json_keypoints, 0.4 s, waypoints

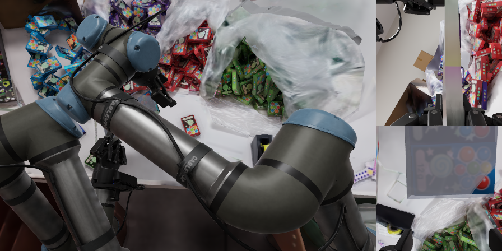R 571 64 219, 2 -48 -87, 95 28 -14, 88. L 489 237 132, 99 -12 9, 1 -49 -87, 23. Camera 81 22 1023, 43 -1 -90, -2 -100 0
{"right": {"points": [569.2, 122.5, 324.1, 519.9, 49.5, 226.4, 622.2, 79.2, 211.8]}, "left": {"points": [370.5, 251.6, 122.1, 489.5, 226.3, 113.4, 488.8, 247.6, 151.3]}}

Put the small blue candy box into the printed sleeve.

{"right": {"points": [574.3, 98.1, 334.3, 524.7, 26.5, 235.8, 627.0, 56.5, 221.2]}, "left": {"points": [374.0, 256.2, 131.0, 491.4, 231.4, 121.0, 493.3, 241.8, 138.1]}}
